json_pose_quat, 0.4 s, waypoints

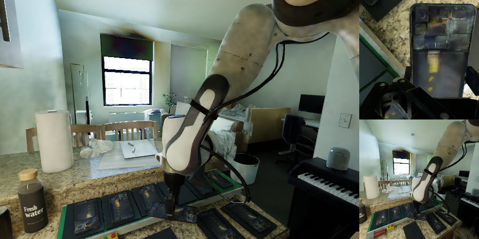R 459 210 105, 0 -2 -100, -78 63 -1, 75. Camera -20 470 547, 85 -48 -20, -48 -87 4
{"arm": {"position": [0.459, 0.210, 0.105], "rotation": [0.002, 0.431, -0.902, 0.008], "gripper": 0.075}}

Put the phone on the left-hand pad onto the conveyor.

{"arm": {"position": [0.532, 0.172, 0.104], "rotation": [0.003, 0.782, -0.624, 0.000], "gripper": 0.062}}
